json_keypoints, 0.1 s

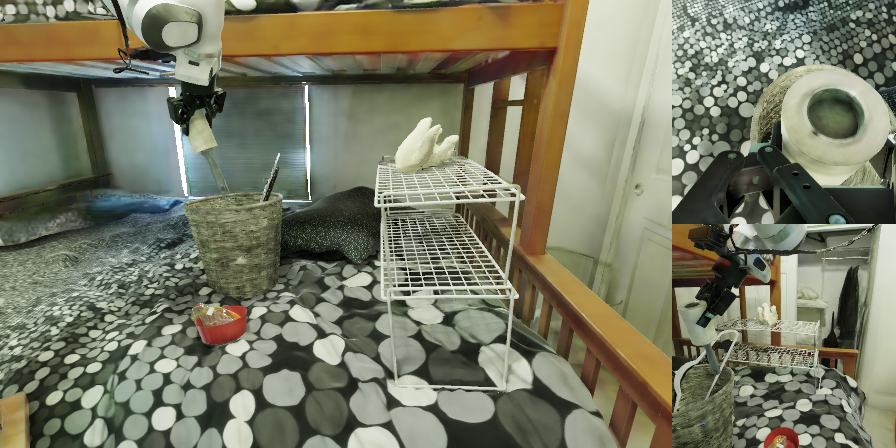R 540 441 459, 8 58 -81, 96 17 22, 61. Camera 218 -503 505, 60 74 -30, 78 -63 0
{"arm": {"points": [530.7, 371.5, 556.3, 501.1, 434.2, 450.2, 579.4, 448.0, 467.8]}}

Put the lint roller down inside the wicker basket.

{"arm": {"points": [531.9, 383.4, 540.2, 524.7, 458.8, 444.9, 565.1, 461.2, 452.7]}}
